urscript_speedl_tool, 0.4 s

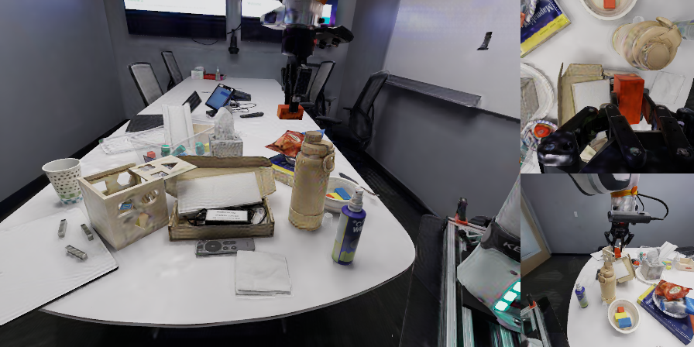R 82 131 638, -3 100 -8, 23 -7 -97, 30. Camera 443, 2 45 89, 100 -5 0

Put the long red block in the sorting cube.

speedl(in_tool([-0.119, 0.009, 0.017, 0.00, -0.03, 0.09]), a=5)
rq_move(255)
